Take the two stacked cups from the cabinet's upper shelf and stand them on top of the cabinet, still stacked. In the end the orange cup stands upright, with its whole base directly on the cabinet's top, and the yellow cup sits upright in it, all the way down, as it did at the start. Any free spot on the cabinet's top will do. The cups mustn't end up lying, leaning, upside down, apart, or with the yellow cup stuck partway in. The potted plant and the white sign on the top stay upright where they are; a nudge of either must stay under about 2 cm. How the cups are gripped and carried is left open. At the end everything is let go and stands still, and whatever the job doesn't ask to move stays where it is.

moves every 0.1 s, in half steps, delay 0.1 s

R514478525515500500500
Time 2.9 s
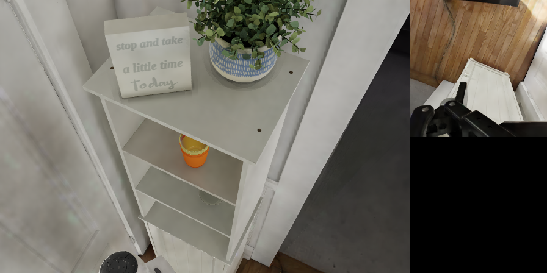C557 R469767287508600494401508509088e484697174

R529458550531498499500
R545436574546498499500
R558420583553496497500
R564414583557496496500
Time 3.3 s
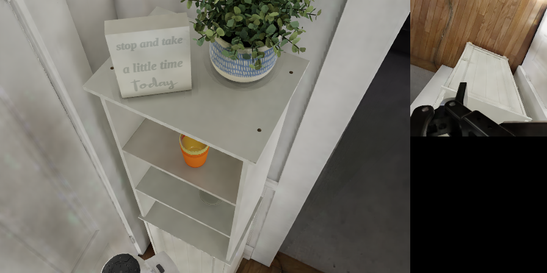C557 R470763293507600504401507510088e484697173

R566414583559496495500
R568418582559496495500
R569422580558494493500
R569422580558494493500
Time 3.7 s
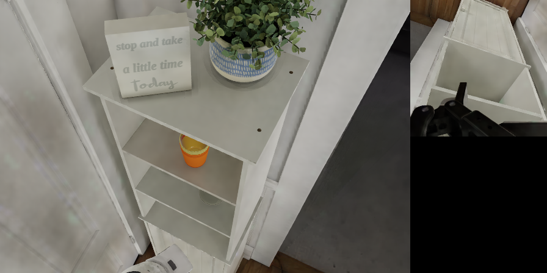C557 R478749309507593535401503511088e484701167

R569424580558496491500
R569422580558496491500
R567422578556496492500
R567422578556496492500
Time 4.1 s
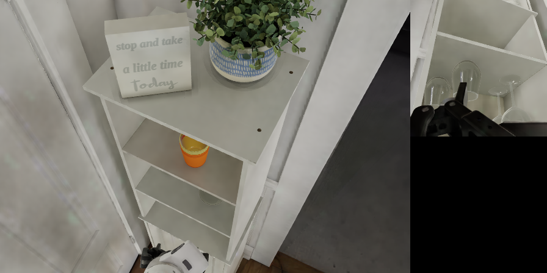C557 R486737323507579561401501510088e483703165

R567422578556496492500
R566422583556496492500
R565424585554498492500
R563428586552498491500
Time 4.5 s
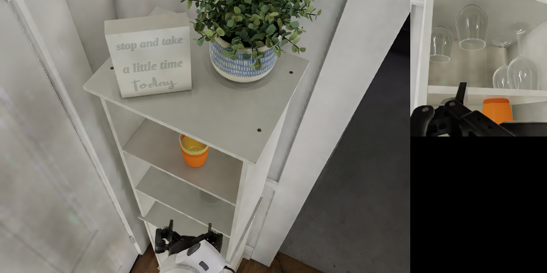C557 R493726333507560580400499509088e484702166

R559430587550498492500
R541454563533496492500
R525476541519496494500
R508486521509496495500
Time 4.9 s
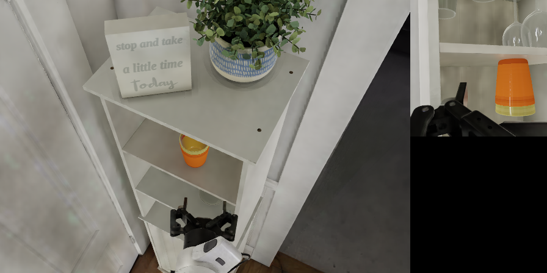C557 R502716345508537592400498509088e487696174

R501484510505496494500
R502482506505498494500
R504484505503498495500
R504488505
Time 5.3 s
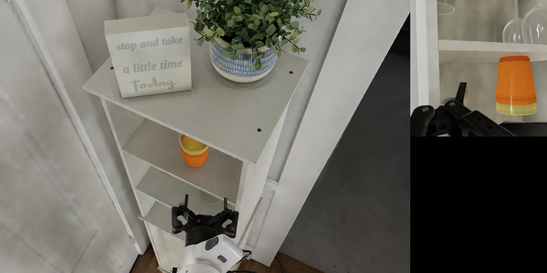C557 R502715346507535593400498508088e488695176

R503494503
hold
hold
hold
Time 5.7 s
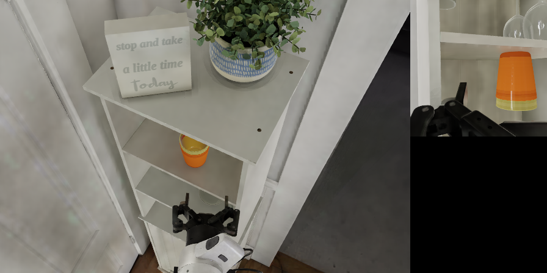C557 R502714346507534594400500508088e489695177

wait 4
R485500525
R469498551
R464498561
R461500578
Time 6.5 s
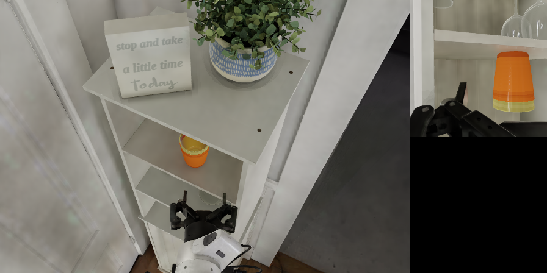C557 R500714349506535594400501506088e488693180

R466500589
R470498595501506504500
R483498597501506504500
R494498593502506506500
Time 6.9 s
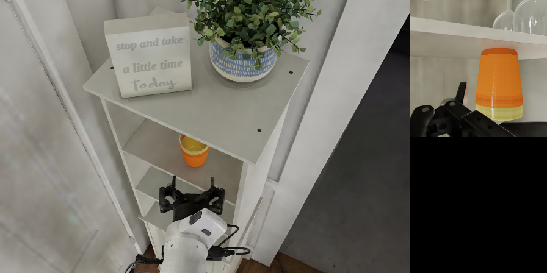C557 R494714358506535594400502505088e486690189

R506498584502506506500
R509498572502504506500
R508496554502504506500
R504496543502504506500
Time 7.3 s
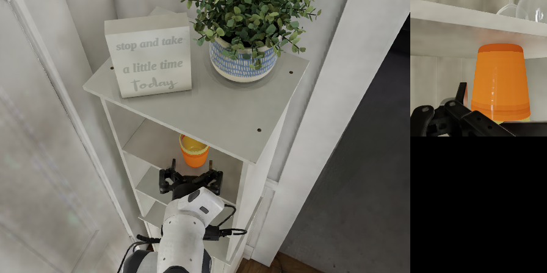C557 R494714371506535594400502506088e485687202

R501494533
R500496529
R501496525
R501496525
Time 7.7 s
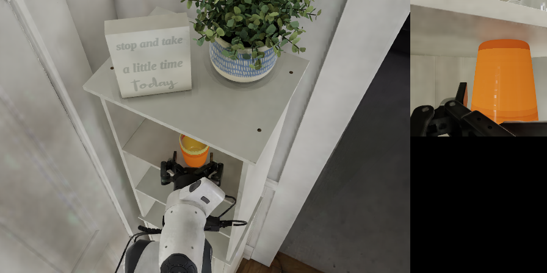C557 R494714376506535594400502506088e485686208

R502496522
R502496522
R501498516
R501498510
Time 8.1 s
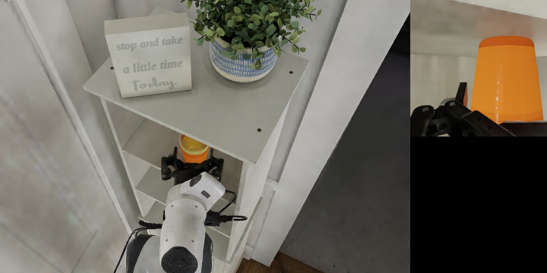C557 R494714379507534594400502506088e485686211

R500498506
hold
hold
hold
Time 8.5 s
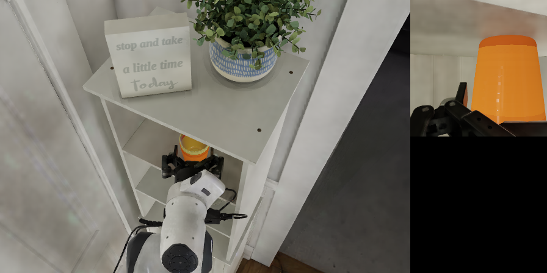C557 R494714380507534594400502506088e485686212

hold
hold
hold
hold
